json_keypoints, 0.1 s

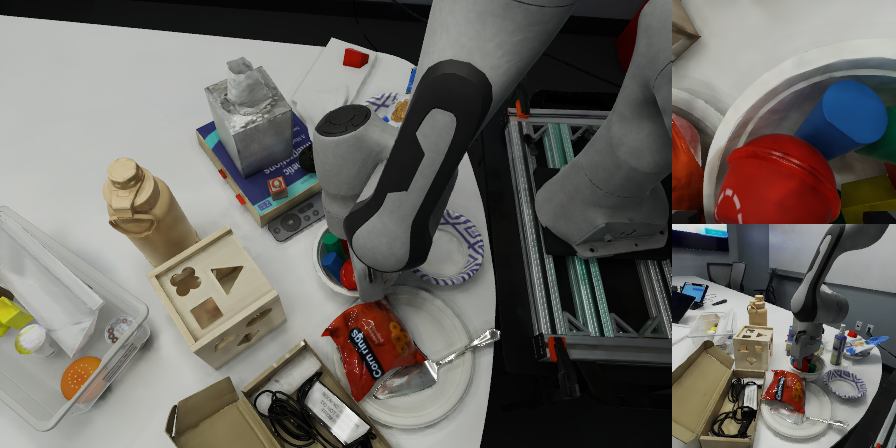R 376 135 73, -15 27 -95, 19 -94 -30, 74. Camera 410 420 777, 2 -45 -89, -100 -5 1
{"arm": {"points": [394.0, 102.4, 187.6, 367.1, 178.8, 87.4, 384.7, 90.8, 59.6]}}

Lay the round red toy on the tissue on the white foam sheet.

{"arm": {"points": [401.1, 106.7, 178.4, 374.3, 181.4, 78.1, 391.6, 99.1, 51.1]}}
